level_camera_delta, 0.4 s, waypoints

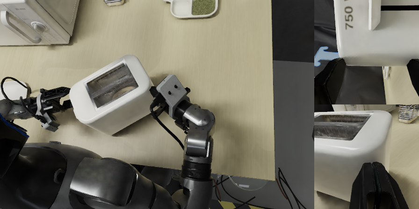R -126 559 219, -75 24 62, 66 16 74, 0. L -355 577 225, 98 1 18, 0 100 -2, 71. Camera 713, -19 94 30, 98 20 0

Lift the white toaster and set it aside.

R478489465507493507500 L500490503501507495502
